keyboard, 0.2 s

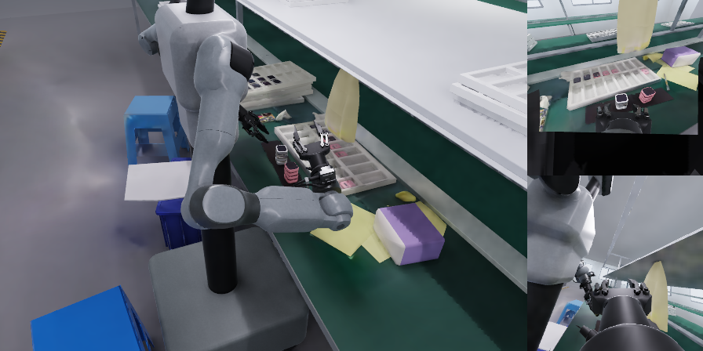R 126 576 1047, -21 -32 92, 96 -24 13, 61. L 11 763 1299, 71 71 -4, -5 0 -100, 68. Camera 878, 0 59 81, 100 0 0

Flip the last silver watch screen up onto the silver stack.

L> a26 r13 w1
